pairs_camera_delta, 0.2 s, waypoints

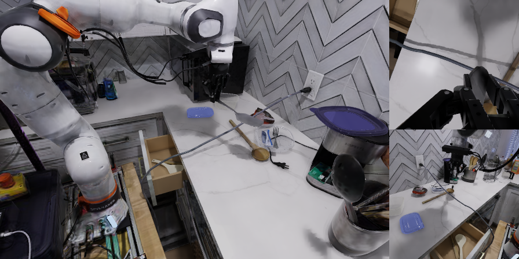R 81 -125 759, -2 76 65, 72 -44 54, 25. Camera 582, -1 -82 -57

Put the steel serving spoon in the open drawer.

position x=-42 y=+4 z=+30 rotation rx=+2.7 ry=+1.5 rz=+2.0 grip=-25
